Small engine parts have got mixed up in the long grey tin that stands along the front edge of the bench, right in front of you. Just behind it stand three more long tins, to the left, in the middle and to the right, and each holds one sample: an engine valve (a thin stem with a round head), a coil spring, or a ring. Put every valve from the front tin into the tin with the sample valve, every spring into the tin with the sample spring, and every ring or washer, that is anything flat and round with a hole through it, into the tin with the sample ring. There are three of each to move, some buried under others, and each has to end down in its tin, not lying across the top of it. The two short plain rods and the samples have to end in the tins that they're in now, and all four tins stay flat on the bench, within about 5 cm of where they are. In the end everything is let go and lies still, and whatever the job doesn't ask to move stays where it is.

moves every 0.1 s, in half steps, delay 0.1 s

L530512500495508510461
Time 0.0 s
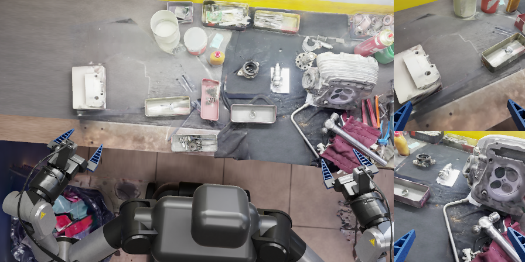C587 R615796244476557579595496531101e615794140 L412797258538558573589501453101e392796159

L562522497490518521461
L596532497486530529474e487434515
L612538495485536533493e484414529
L622548493481540534500
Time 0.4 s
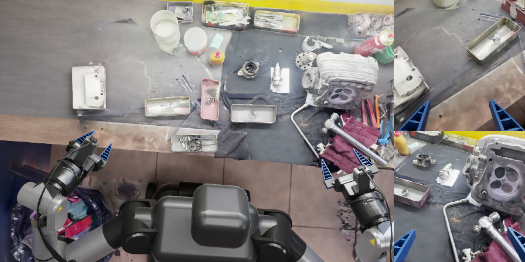C587 R615796244476557579595496531101e615794140 L427802258538568562580510440063e390788164

L622546493480544532500
L622544495480546530500
L622542495482546527500
L624544492482550523500
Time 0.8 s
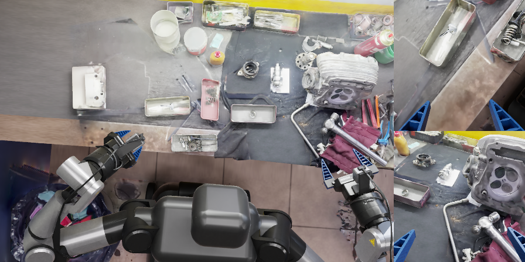C587 R615796244476557579595496531101e615794140 L452811257538584540555514418062e388771183

L622544493481552519500
L620544495479550516500
L618542493479548514500
L600536492483540507500
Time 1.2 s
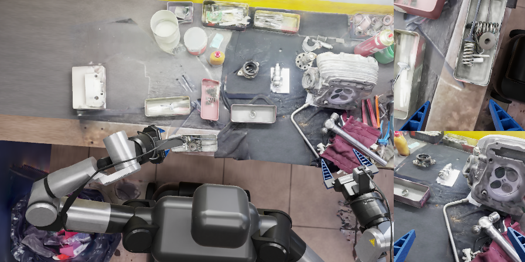C587 R615796244476557579595496531101e615794140 L480821255535593511516506401062e398756216

L580530494486534505500
L540516499492516503500
L512506499
hold
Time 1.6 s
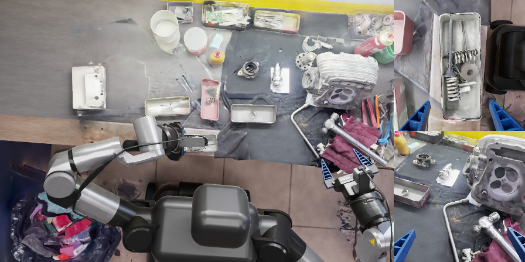C587 R615796244476557579595496531101e615794140 L490824255534594501501501400062e408753231

hold
hold
L510514501513500513460
L518528505526500524460
L530534500533506532466
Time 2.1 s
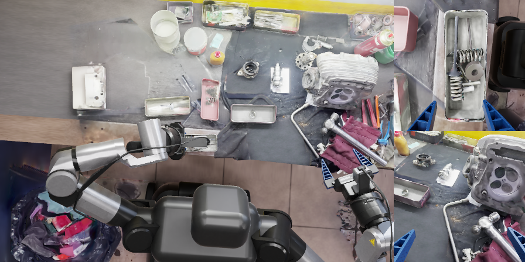C587 R615796244476557579595496531101e615794140 L491826256528596507503507400039e412751233

L534536503535506533485
L536532501522506524494
L534526501511506513500
L518514503504502506500
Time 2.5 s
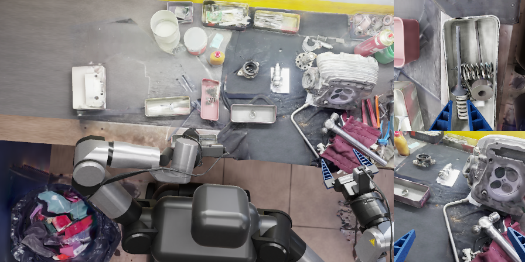C587 R615796244476557579595496531101e615794140 L499834256510596525498526403014e430744241

L506504500
hold
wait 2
L524506500498502494500
L546512502493504488500
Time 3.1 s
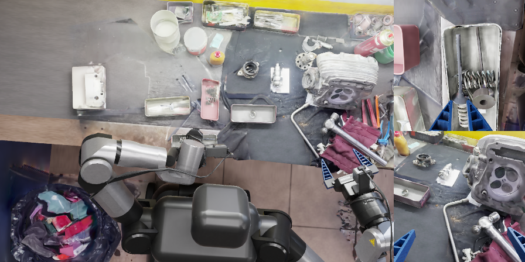C587 R615796244476557579595496531101e615794140 L500834256511596525497526403014e434744242

L539528505493502490500
L523540508
L509538507
L504528506
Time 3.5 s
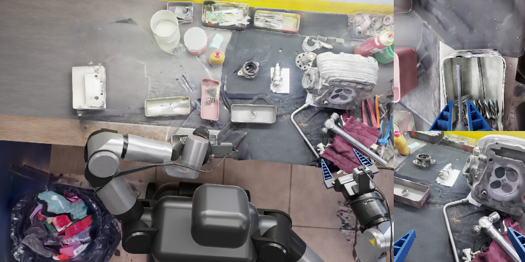C587 R615796244476557579595496531101e615794140 L507841258515596522497523403014e438747246

L502514502
L500506500
hold
hold
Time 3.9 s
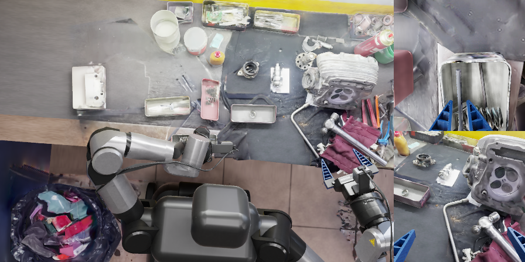C587 R615796244476557579595496531101e615794140 L507843258515596522497523403014e439748247

hold
hold
L500500500500502500486
L500500500500502500486
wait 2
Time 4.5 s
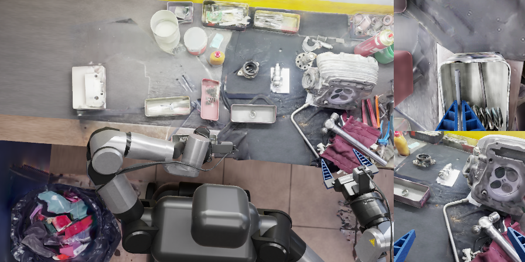C587 R615796244476557579595496531101e615794140 L507843258516596522497523403004e439748247

hold
L498486496
L496472494
L495462492
L495462492
L498456496
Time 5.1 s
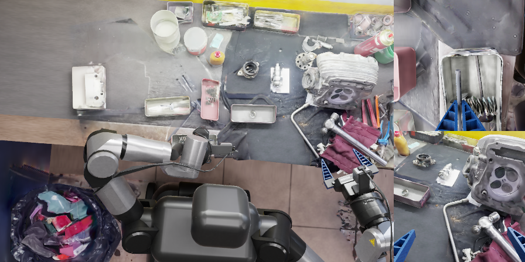C587 R615796244476557579595496531101e615794140 L506838257516596522497522403004e437746245

L500450498
L502466502
L502488502
hold
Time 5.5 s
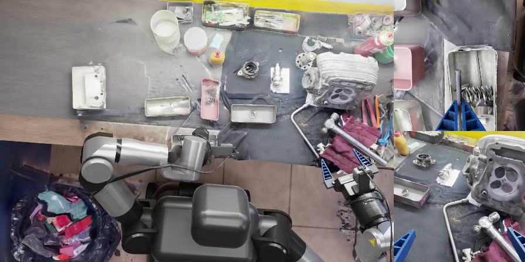C587 R615796244476557579595496531101e615794140 L506831256516596522497523403004e434744243

hold
L477498518498502504497
L456500533494506506497
L430504556489506509497
L413506567487508513497
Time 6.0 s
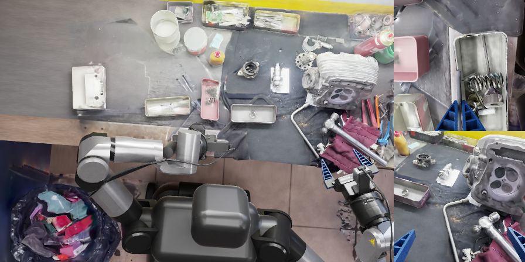C587 R615796244476557579595496531101e615794140 L498831263513598518490519402004e429747242

L401508574485508513497
L401508574485510511497
L401508574485510511497
L405508572483510511497e496510504
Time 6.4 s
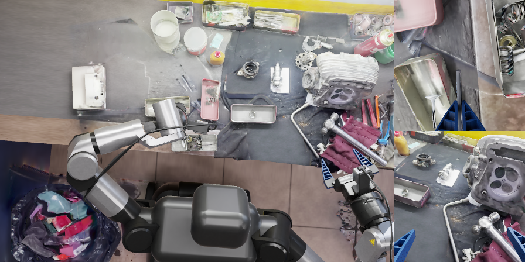C587 R615796244476557579595496531101e615794140 L478832278504600507479508403004e422753243

L428526554487506509497e507506508
L449542538492502507497
L477554516
L492560505
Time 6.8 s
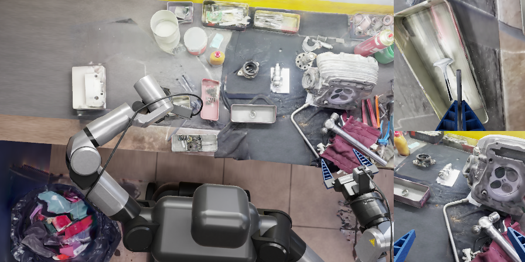C587 R615796244476557579595496531101e615794140 L467839287500600500475501403004e422755245

L502550498
L500538496e510498505
L500518498500500500514e510492501
L498504498500500502510
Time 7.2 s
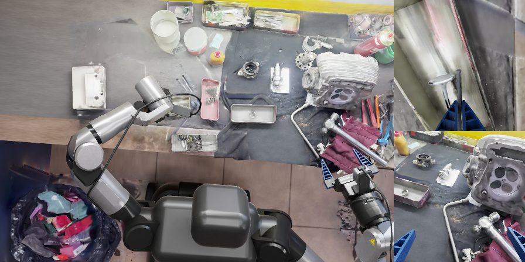C587 R615796244476557579595496531101e615794140 L467846287500600500475500403005e422757246

L502500500500500500506
hold
hold
hold
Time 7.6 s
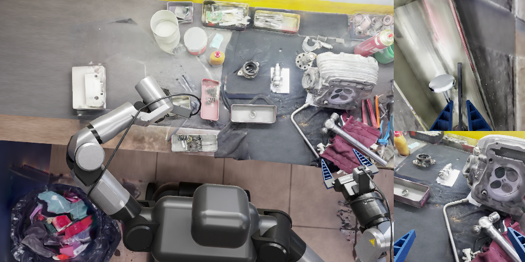C587 R615796244476557579595496531101e615794140 L467847287500600500476500403013e423756246

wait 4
L500474500
L500448500
L508428497502504500515
L517424489502510500515
L536452473502536500509
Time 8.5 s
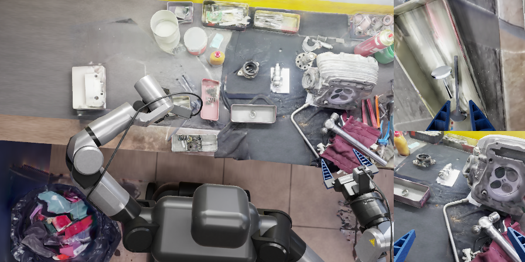C587 R615796244476557579595496531101e615794140 L468837285500600499473499404023e423753244

L547480462502558500500e517472489
L556498450500568500500e524472494
L558498447500566500500
L562500443500566500500
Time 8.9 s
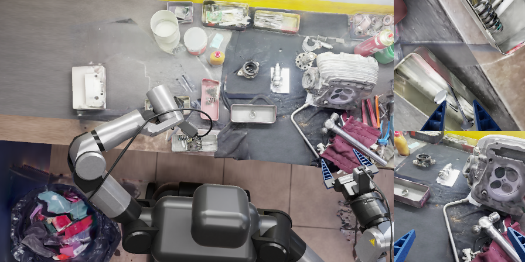C587 R615796244476557579595496531101e615794140 L479833276500600500432500426028e427748243

L566500443502568500500
L556502450502568500500
L549502458500568500500
L557508454500552500500e540486505
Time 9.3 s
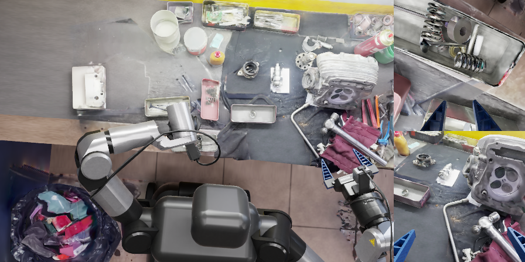C587 R615796244476557579595496531101e615794140 L490833266500600500407500462028e432747244

L566514443500538500500e554482504
L554516448500528502500
L545514460500522500500
L525508480502512500500
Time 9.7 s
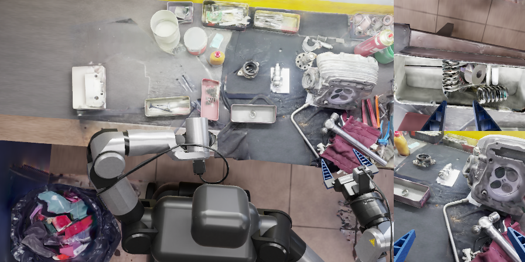C587 R615796244476557579595496531101e615794140 L501836256500600499401500487028e441745245

L508502493
hold
hold
hold
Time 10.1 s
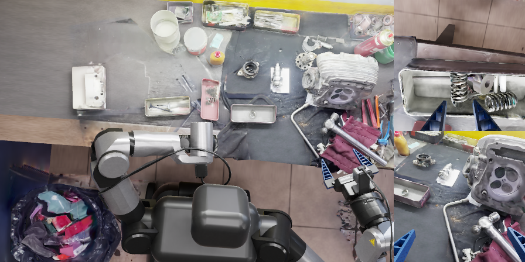C587 R615796244476557579595496531101e615794140 L503837254500600500400500491028e444745246

L500512498
L502526496
L498530494
L496526496
L498522500
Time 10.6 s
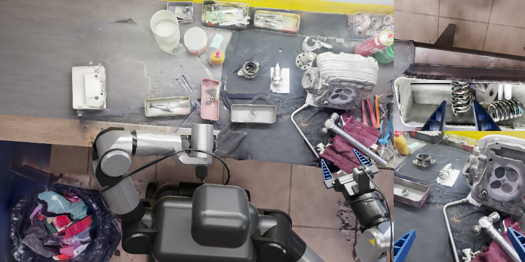C587 R615796244476557579595496531101e615794140 L504842254500600501400500491028e445746247

L498520500
L498510498
L498504498
hold
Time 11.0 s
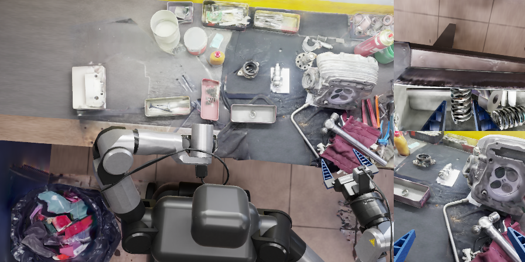C587 R615796244476557579595496531101e615794140 L504844254500600501400500491028e445747247

hold
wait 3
L498502498498498500472
L498500500498498500472
L500500502500500500481
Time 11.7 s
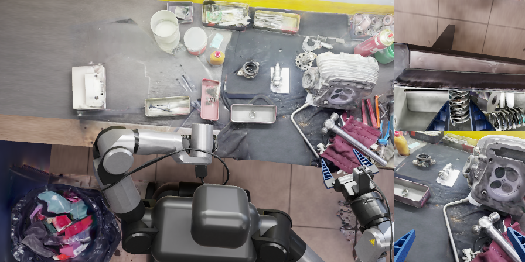C587 R615796244476557579595496531101e615794140 L503844254500600500400500491020e445747247

L500500500500500500481
L500500500500500500481
L500486500
L500474500
L502462502
